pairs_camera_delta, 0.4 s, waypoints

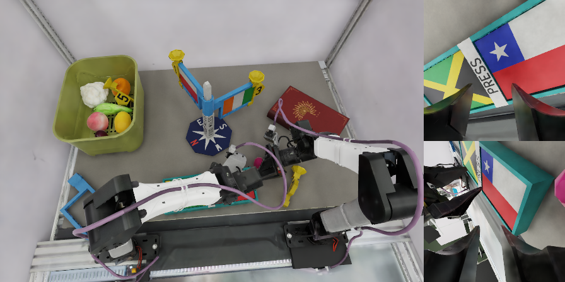R 156 118 754, -88 31 36, 45 32 83, 30. L 11 161 756, -7 -1 100, 91 42 7, 54. Camera 816, -1 -45 -89

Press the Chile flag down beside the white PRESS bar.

R: position x=+2 y=+7 z=+0 rotation rx=-1.4 ry=+0.1 rz=-0.1 grip=-1 | L: position x=+9 y=-7 z=-4 rotation rx=+2.7 ry=+0.4 rz=-1.1 grip=+1
